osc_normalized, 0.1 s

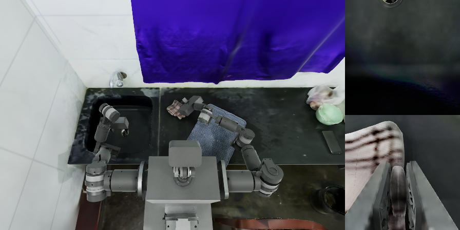R 570 -19 34, 51 50 -70, 71 -70 1, 9. L 368 406 16, -2 -3 -100, 0 -100 3, 86. Camera -122 36 1208, 46 1 -89, 0 -100 -1

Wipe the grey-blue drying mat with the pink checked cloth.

[0.005, -0.001, 0.004, 0.000, 0.000, 0.000, 1.00, 0.000, 0.000, 0.000, 0.000, 0.000, 0.000, -1.00]
